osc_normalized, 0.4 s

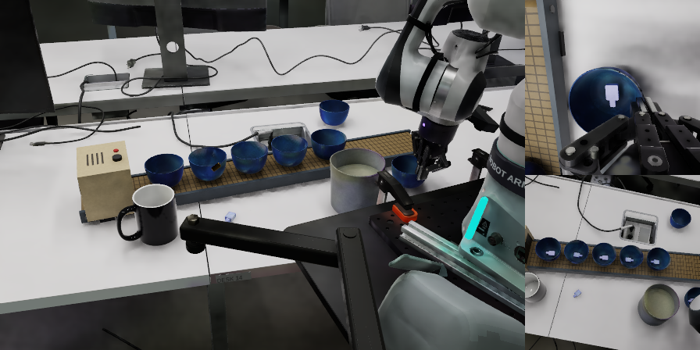R 383 -155 51, 17 0 -99, -98 6 -17, 4. Camera -384 528 667, 79 -30 -54, -36 -93 0

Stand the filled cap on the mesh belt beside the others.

[0.119, 0.041, 0.247, 0.000, 0.000, 0.000, 1.00]
